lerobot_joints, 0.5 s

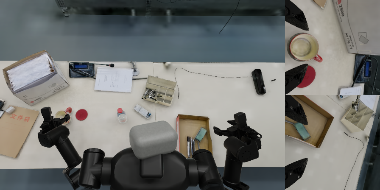R joints 27 -26 -46 -145 32 71 97, 270 -456 234, 52 19 -83, 37 -93 2, 92. L joints 6 16 44 -111 -24 64 -56, 354 595 89, 63 11 -77, 17 -99 -1, 92. Camera 8 41 1311, 38 -1 -92, 1 -100 2
{"right_j1.pos": 26.9, "right_j2.pos": -25.6, "right_j3.pos": -46.2, "right_j4.pos": -144.9, "right_j5.pos": 32.5, "right_j6.pos": 70.8, "right_j7.pos": 97.0, "right_grip.pos": 100, "left_j1.pos": 5.6, "left_j2.pos": 16.2, "left_j3.pos": 43.6, "left_j4.pos": -110.7, "left_j5.pos": -23.5, "left_j6.pos": 64.2, "left_j7.pos": -56.3, "left_grip.pos": 100}

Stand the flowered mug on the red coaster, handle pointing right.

{"right_j1.pos": 26.9, "right_j2.pos": -25.6, "right_j3.pos": -46.2, "right_j4.pos": -144.9, "right_j5.pos": 32.5, "right_j6.pos": 70.8, "right_j7.pos": 97.0, "right_grip.pos": 100, "left_j1.pos": 6.1, "left_j2.pos": 16.9, "left_j3.pos": 43.5, "left_j4.pos": -109.9, "left_j5.pos": -20.8, "left_j6.pos": 63.9, "left_j7.pos": -54.5, "left_grip.pos": 46}
